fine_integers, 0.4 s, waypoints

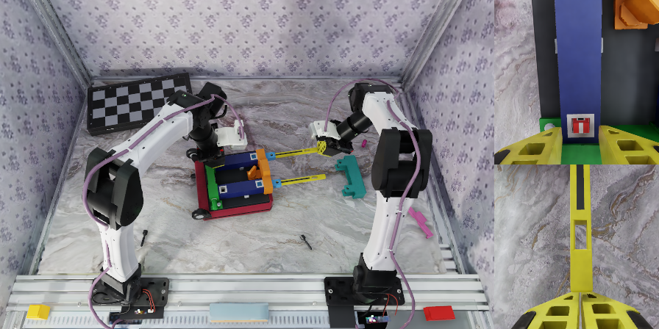R 387 -223 81, -9 55 -83, 99 16 0, 0. L 336 79 129, 4 -24 -97, -99 -17 0, 23. Camera -170 -2 953, 50 0 -86, 0 -100 0
38664,-22344,8142,-17090,-20129,-5194,0,33576,7858,12890,22763,-19140,2774,2293

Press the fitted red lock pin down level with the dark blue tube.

38656,-22343,8151,-17089,-20124,-5193,0,33499,7793,13113,22726,-19200,2789,0
